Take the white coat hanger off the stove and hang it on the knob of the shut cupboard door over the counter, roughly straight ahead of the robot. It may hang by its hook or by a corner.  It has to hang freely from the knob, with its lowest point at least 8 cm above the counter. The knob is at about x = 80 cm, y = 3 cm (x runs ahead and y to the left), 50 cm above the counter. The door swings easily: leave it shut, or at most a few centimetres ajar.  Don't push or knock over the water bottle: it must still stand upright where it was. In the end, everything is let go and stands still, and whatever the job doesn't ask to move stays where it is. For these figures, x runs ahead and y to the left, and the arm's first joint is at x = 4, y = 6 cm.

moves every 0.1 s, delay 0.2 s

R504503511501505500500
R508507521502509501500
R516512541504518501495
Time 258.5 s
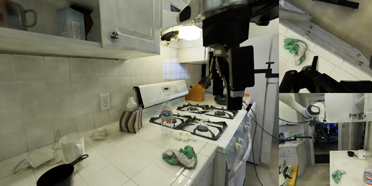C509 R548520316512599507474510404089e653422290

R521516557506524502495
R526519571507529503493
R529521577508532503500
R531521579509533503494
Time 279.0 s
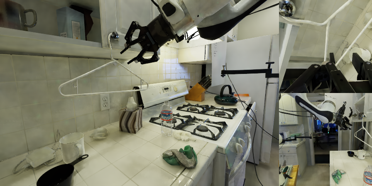C509 R492489367423545545553584506037e634423305

R504498499
R502499499
hold
hold
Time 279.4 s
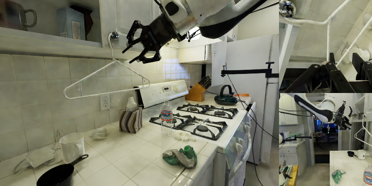C509 R494488366423545545553584507037e634423305

hold
hold
hold
hold
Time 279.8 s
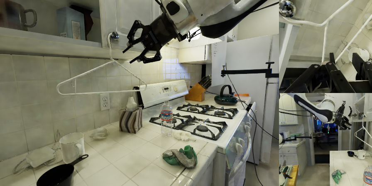C509 R494488366423545545553584507037e635423304

hold
hold
hold
hold
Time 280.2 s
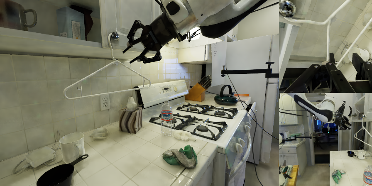C509 R494488366423545545553584507037e635423304

hold
hold
hold
hold
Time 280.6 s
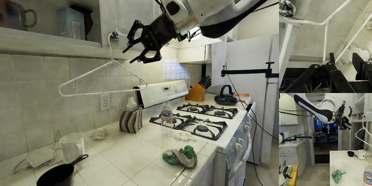C509 R494488366423545545553584507037e635423304

hold
hold
hold
hold
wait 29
done
